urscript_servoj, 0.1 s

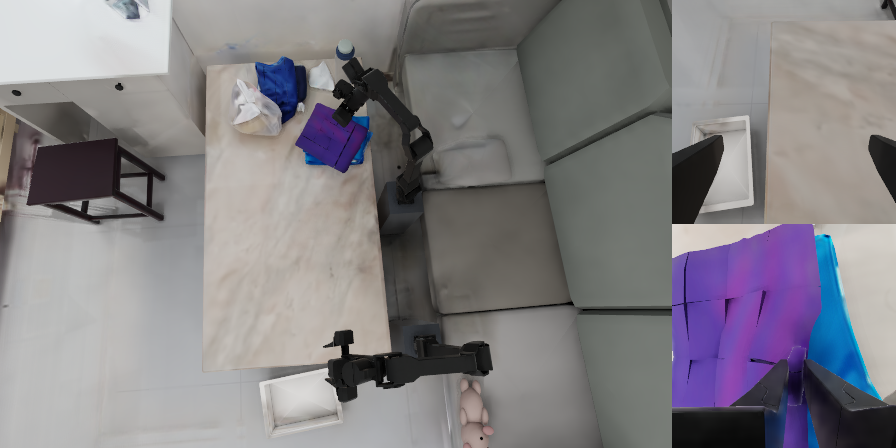R joints -58 96 93 -69 -16 -18, 237 -576 195, 40 -10 -91, -57 -80 -16, 7. L joints 0 71 73 -45 0 0, 353 288 265, 74 -1 -67, -1 -100 0, 86. Camera 321 119 1363, -2 -22 -97, -100 7 0
servoj([-1.0114, 1.6823, 1.6315, -1.2052, -0.2848, -0.3119]) # right
rq_move(235) # right
servoj([-0.0006, 1.2325, 1.2762, -0.7783, 0.0049, 0.0051]) # left
rq_move(0) # left

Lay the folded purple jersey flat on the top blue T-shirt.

servoj([-1.0947, 1.7264, 1.5844, -1.1377, -0.3038, -0.4001]) # right
rq_move(255) # right
